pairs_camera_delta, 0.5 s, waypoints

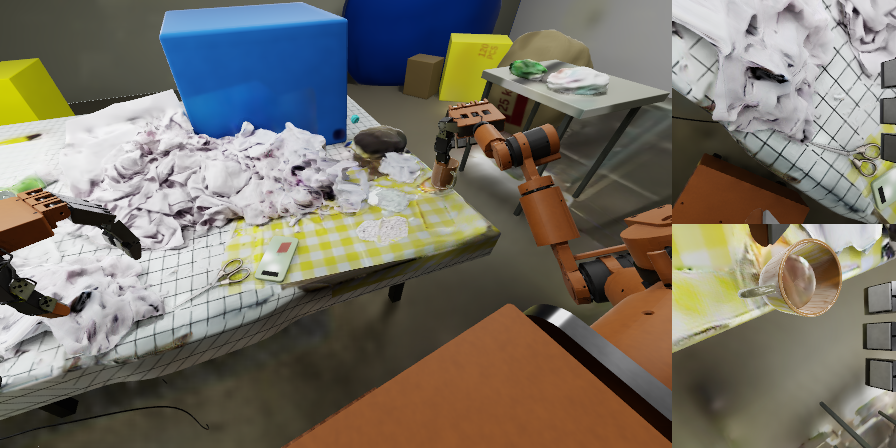R 369 -215 929, 3 83 56, -84 33 -43, 90, tips -130 -39 142, -194 -141 126, -173 -173 123, -146 -198 110. L -463 113 509, 4 91 40, -24 -38 89, 110, tips -133 42 141, -203 167 114, -178 196 111, -148 221 102. Base. Head -29 43. Camera 611, -2 -73 -68

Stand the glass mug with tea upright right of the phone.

R: position x=-7 y=+6 z=+10 rotation rx=+0.6 ry=-0.9 rz=+0.2 grip=-1 thumb thumb_x=+0 thumb_y=+0 thumb_z=+0 index index_x=+0 index_y=+0 index_z=+0 middle middle_x=+0 middle_y=+0 middle_z=+0 ring ring_x=+0 ring_y=+0 ring_z=+0 | L: position x=+0 y=+0 z=+0 rotation rx=+0.0 ry=-0.1 rz=-0.1 grip=-1 thumb thumb_x=+0 thumb_y=+0 thumb_z=+0 index index_x=-1 index_y=+0 index_z=+0 middle middle_x=+0 middle_y=+0 middle_z=-1 ring ring_x=+0 ring_y=+0 ring_z=+0 | base forward=+0 left=+0 turn_left=-0.1 | head pan=+0.1 tilt=+0.0
